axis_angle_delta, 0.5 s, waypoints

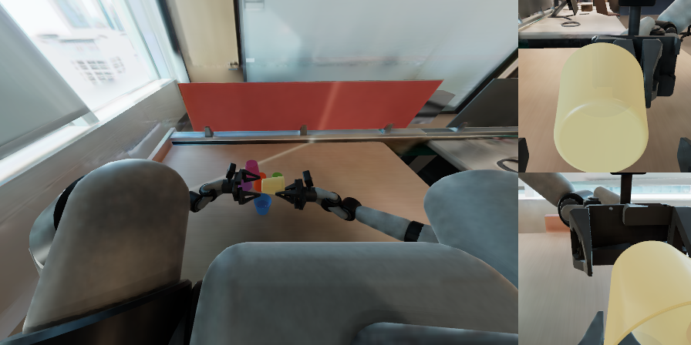R 387 -12 178, 5 100 1, 100 -5 1, 5. L 420 67 181, -1 -100 3, -100 1 -1, 83. Base. Camera 64 60 628, 69 0 -72, 0 -100 0

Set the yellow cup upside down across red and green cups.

right position: 0.0 1.7 -0.2; rotation: 0.33 0.88 -0.35 0.4; gripper: 0.0
left position: 0.3 -1.3 -0.1; rotation: -0.01 -0.13 0.99 0.9; gripper: 6.8
